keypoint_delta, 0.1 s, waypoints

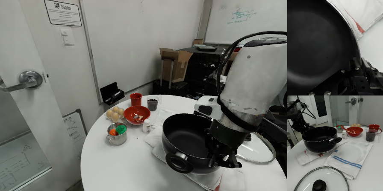R 209 347 233, -2 100 2, 7 2 -100, 3. Camera 480, 0 46 89, 100 -1 0

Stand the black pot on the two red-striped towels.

R517521451503501498501501507
